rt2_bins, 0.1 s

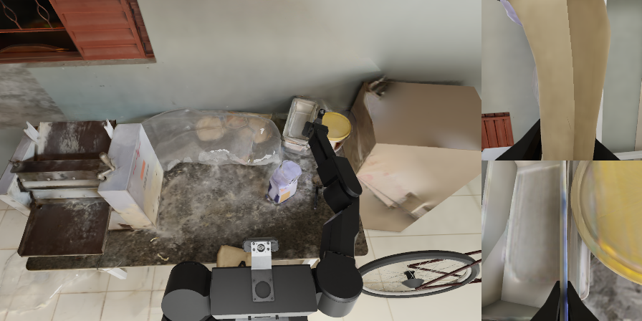R 737 -314 164, 60 -5 -80, -34 -92 -19, 5. L 158 46 15, 97 -24 -8, -8 3 -100, 27. Camera -123 49 1227, 55 -1 -83, -4 -100 -1

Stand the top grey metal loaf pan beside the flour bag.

0 127 128 135 128 127 128 255 128 128 128 128 128 128 189
